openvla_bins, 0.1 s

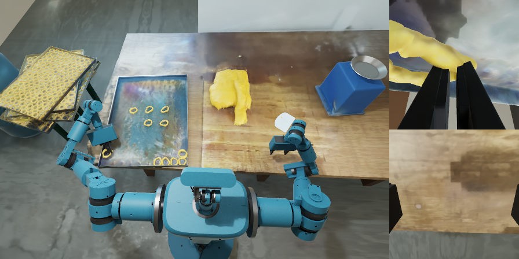R 479 130 1226, 2 51 86, 100 0 -2, 72. L -507 128 1279, 20 87 45, 93 -31 18, 4. Camera 1215, -1 -50 -86

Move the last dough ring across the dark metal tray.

128 128 128 128 128 128 255 136 108 139 128 111 100 5
